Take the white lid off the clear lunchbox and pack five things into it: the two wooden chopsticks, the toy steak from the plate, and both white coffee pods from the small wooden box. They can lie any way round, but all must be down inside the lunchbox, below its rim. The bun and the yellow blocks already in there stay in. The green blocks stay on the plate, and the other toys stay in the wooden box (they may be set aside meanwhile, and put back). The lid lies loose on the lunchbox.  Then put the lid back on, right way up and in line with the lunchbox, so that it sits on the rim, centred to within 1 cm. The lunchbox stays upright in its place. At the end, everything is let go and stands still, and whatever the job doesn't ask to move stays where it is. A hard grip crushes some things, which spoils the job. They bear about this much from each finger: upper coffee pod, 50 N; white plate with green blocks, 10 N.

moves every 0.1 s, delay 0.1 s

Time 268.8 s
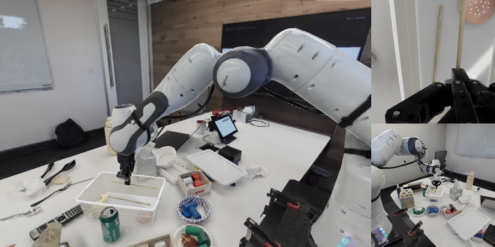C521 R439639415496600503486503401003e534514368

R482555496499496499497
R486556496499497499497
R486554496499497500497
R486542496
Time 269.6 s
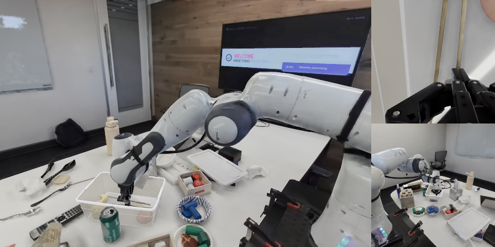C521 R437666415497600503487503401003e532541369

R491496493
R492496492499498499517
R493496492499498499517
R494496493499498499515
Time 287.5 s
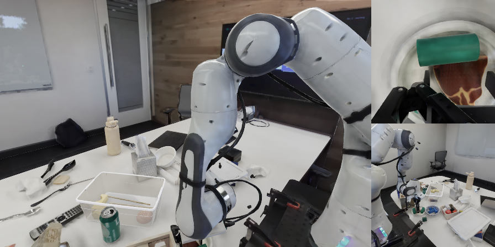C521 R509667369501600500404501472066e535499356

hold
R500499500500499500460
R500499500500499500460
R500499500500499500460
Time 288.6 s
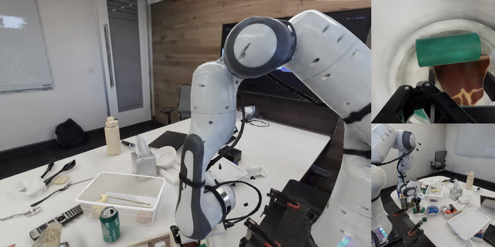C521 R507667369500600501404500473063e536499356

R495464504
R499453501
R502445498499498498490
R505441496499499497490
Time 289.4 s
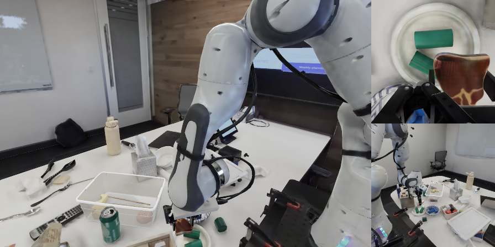C521 R500646374499600501405499470063e544483347

R472456510499505499490
R457462516499506499490
R440473523499506499490
R430483528499506499490
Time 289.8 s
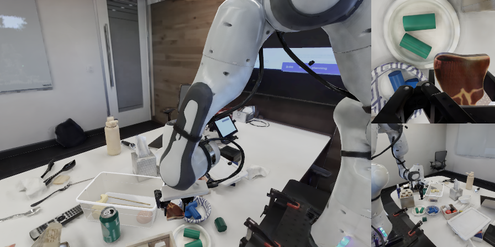C521 R489634379498600502404499473063e547479344

R424492532499506499490
R421500534500506498490
R419505535500506498490
R417507536500506498490
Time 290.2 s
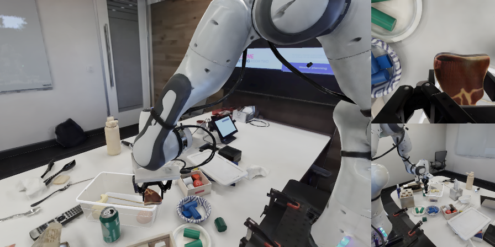C521 R467630389497600501403497478063e542486346

R419511536500506499490
R420515535500506499490
R433521528500505498490
R444527521500504498490
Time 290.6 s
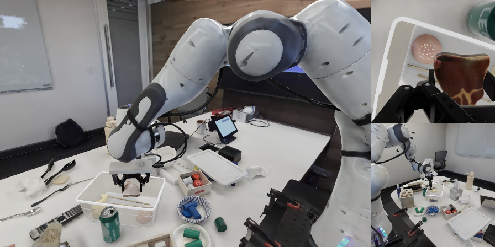C521 R446633400496600502402496482063e534500350

R456535514500503498490
R462541510
R470549505
R475554502
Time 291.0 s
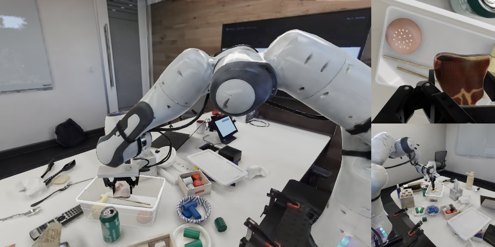C521 R437644405497600502401497484063e529518354

R481556499
R485556497
R487546495
R488535494
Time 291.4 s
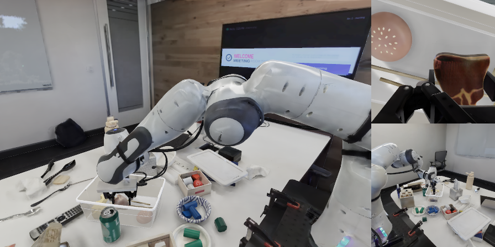C521 R435661406498600503401498484063e528534357

R488518493
R489505493
R490497493
R492495492
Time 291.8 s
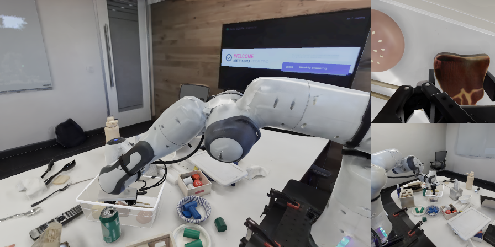C521 R434667407497600503401497484063e529542359

R494496492498501499514
R495497492498501499512
R496498493499500499512
R497499495500500499506
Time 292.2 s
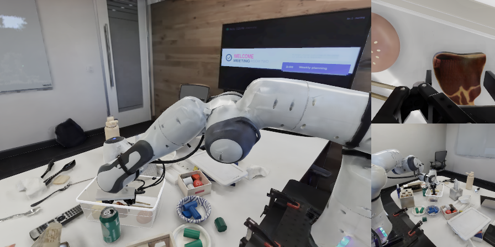C521 R432666405497600502401497485075e529543359

R499500497
hold
hold
hold
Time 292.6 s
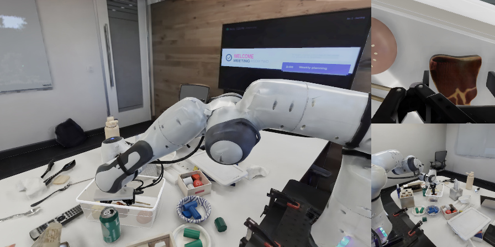C521 R432666405498600501401498485075e529543359

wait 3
R500490500
R500481500
R501462500
R503445500
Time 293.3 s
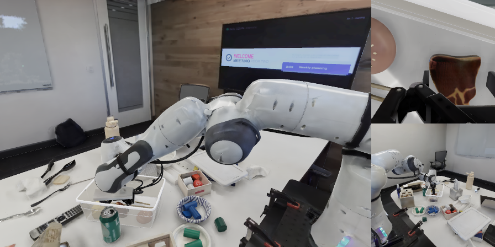C521 R431664405497600502401497485075e529540358

R513433499
R523428496
R535437493
R544447490498499497500
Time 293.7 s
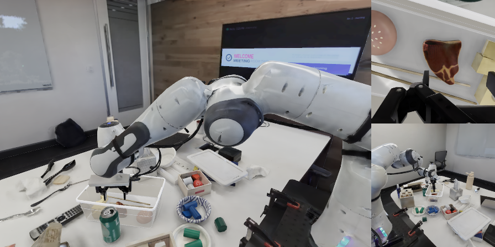C521 R429646406496600503401496486075e528527357

R559459488498497497500
R571466487499496498500
R587476485499496499494
R600483482499496499494
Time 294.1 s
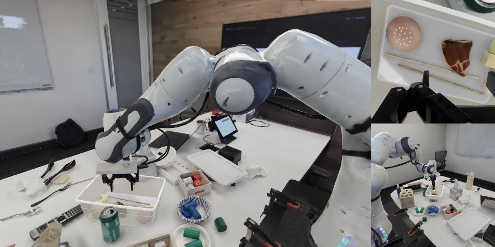C521 R442637405498600502401498485073e532508354

R609487478499496499493
R612488476498496500500
R612488473498496501500
R610487473498496501500
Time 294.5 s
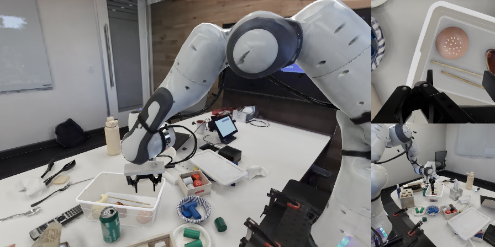C521 R469637403501600503402501482066e538492352

R608486473498496501495
R607485474498496502495
R605485476498497502494
R605485478498497503500
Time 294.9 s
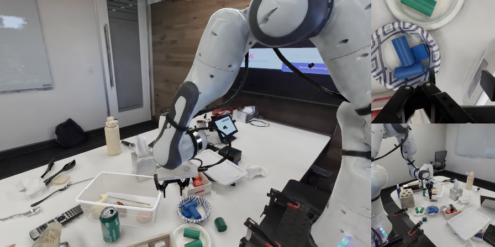C521 R497637398502600502402503480061e547481353

R603486480498497502495
R602488481499496502500
R589497484500496502495
R577505486500496502500
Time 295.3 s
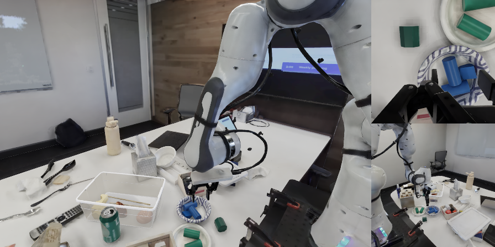C521 R524638393502600500403502478056e556474359

R559520490501497502500
R545532494501498502500
R531535498
R521535499
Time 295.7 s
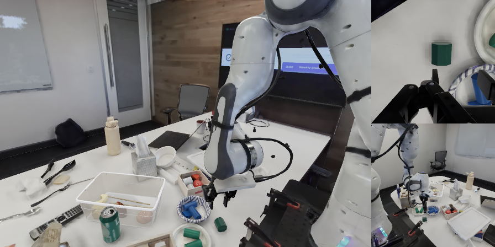C521 R537645391500600498403500477054e559477371

R513524500502498500500
R506513501502497500500
R504504502503497500500
R504498504503497500500
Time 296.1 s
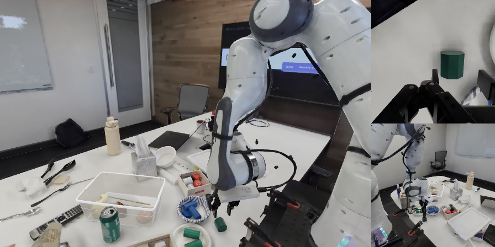C521 R539652390501600498403500478054e557484378

R506496504503497500500
R508495503503497500500
R508496502
R508497500
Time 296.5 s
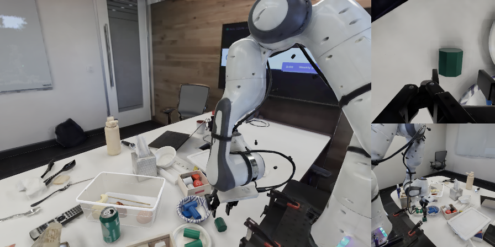C521 R539651391500600500403500475054e557484378

R507497499
R505497500
R502497500
R500497501
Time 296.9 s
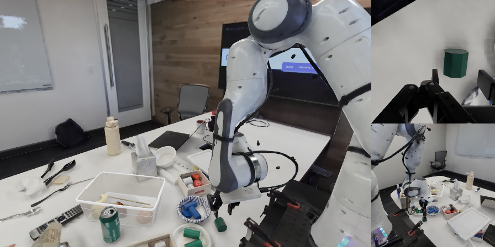C521 R541651391501600501403501475054e557484378

R499497501
R499498500
R499498500
hold
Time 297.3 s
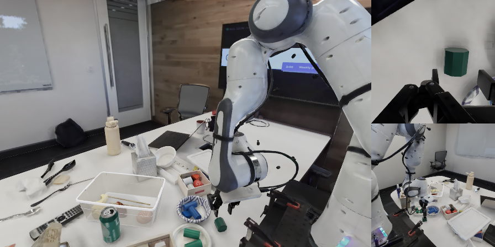C521 R541651391501600501403501475054e557484378

hold
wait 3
R498509497
R496517495
R497529495
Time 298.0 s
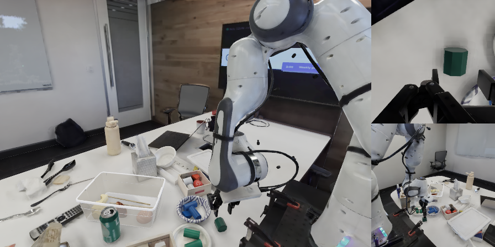C521 R540651390501600501403501475054e557485379

R497539497
R497541501
R496540503
R496531504
